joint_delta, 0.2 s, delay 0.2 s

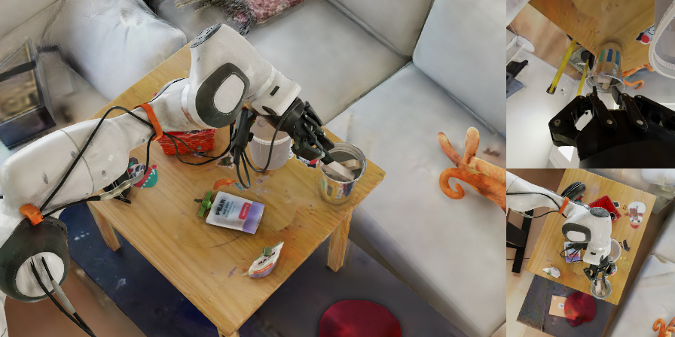R joints 30 37 -47 -77 -19 120 59, 750 -191 153, 16 -69 -70, 86 45 -25, 36. Camera 134 -441 1180, 42 29 -86, 57 -82 0

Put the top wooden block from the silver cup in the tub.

R494507499476500531506499
